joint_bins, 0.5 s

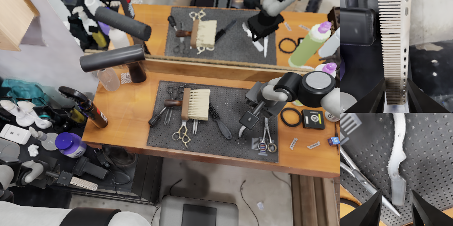R joints -66 44 -72 -96 -22 -12 -72, 448 -119 38, 2 -2 -100, 56 83 -1, 34. L joints -40 78 -84 -57 -19 -30 -20, 182 582 -121, -1 4 -100, -99 16 1, 27. Camera 125 80 726, 38 11 -92, 13 -99 -7

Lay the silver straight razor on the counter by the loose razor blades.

132 125 128 132 124 128 131 97 128 128 128 128 128 128 128 1
